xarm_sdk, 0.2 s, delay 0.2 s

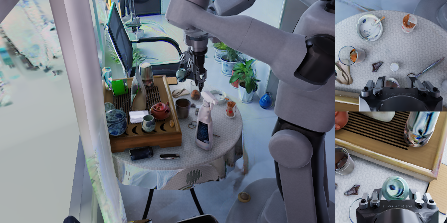R 607 -118 103, 17 37 -91, 91 -42 0, 56. L 443 -4 161, -1 -9 -100, -79 61 -5, 46. Camera -102 963 867, 47 -64 -61, -81 -59 -1
right.set_servo_cartesian([606.8, -118.4, 103.1, 179.9, -24.3, 65.3])
right.set_gripper_position(469)
left.set_servo_cartesian([443.1, -3.6, 161.3, -177.1, -4.3, -128.1])
left.set_gripper_position(383)

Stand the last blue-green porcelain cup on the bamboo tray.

right.set_servo_cartesian([616.8, -64.9, 114.1, 179.6, -24.9, 64.6])
right.set_gripper_position(298)
left.set_gripper_position(397)
